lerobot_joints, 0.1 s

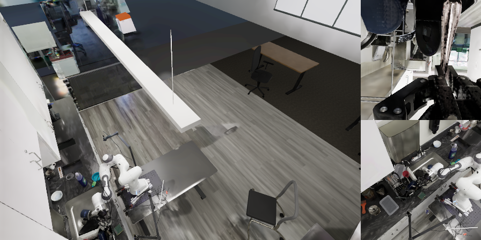R joints -83 87 70 -156 -32 164 -83, 380 295 382, 0 97 -26, -100 -1 -5, 11. Camera 81 1093 2381, -38 -58 -72, -84 54 0
{"j1.pos": -83.4, "j2.pos": 87.0, "j3.pos": 70.0, "j4.pos": -156.0, "j5.pos": -32.3, "j6.pos": 163.8, "j7.pos": -83.0, "grip.pos": 13}

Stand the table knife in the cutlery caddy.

{"j1.pos": -81.6, "j2.pos": 88.7, "j3.pos": 66.0, "j4.pos": -153.8, "j5.pos": -31.2, "j6.pos": 164.3, "j7.pos": -88.7, "grip.pos": 0}
